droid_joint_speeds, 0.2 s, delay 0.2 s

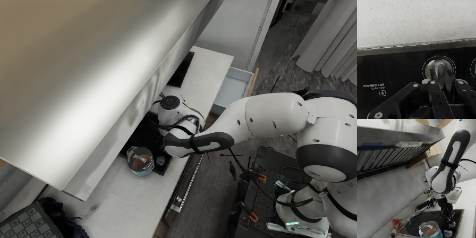R joints 10 23 -11 -112 7 138 -1, 637 2 224, 7 1 -100, 6 100 2, 17. Camera 410 357 1065, 24 -51 -83, -90 -43 0

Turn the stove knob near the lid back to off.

[0.03, 0.01, -0.04, 0.03, 0.05, -0.04, 0.26, 0.81]
